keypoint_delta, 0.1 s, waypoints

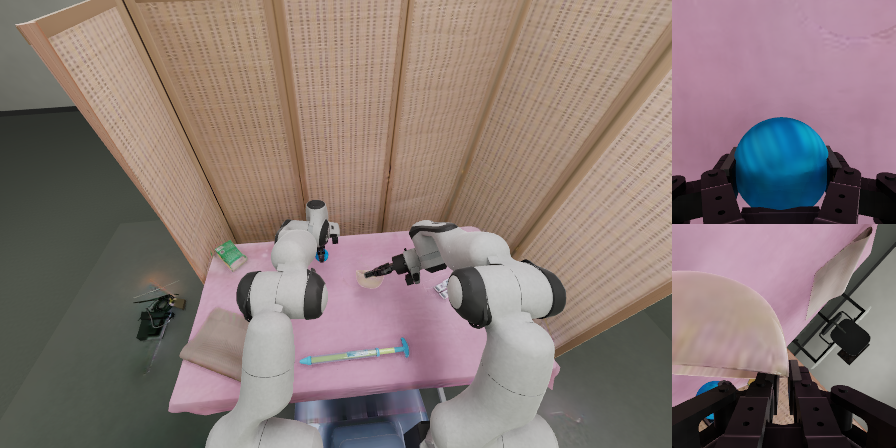R 105 951 603, -92 39 -8, -24 -70 -67, 7. L -100 1033 765, 0 100 1, 9 1 -100, 51. Camera 1115, -2 73 68, 100 3 0

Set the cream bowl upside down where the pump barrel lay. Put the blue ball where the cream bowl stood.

R405503503494486480493486522 L497498502497499537505501457
